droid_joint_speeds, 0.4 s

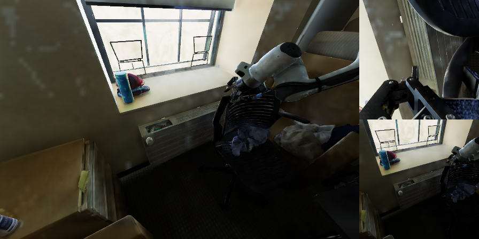R joints 12 53 32 -80 -68 149 -18, 694 483 421, 56 17 -81, -82 -3 -57, 63. Camera 113 873 783, 75 -14 -65, -17 -98 1

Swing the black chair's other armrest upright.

[0.07, 0.36, 0.17, 0.61, 0.23, -0.25, -0.47, 0.30]
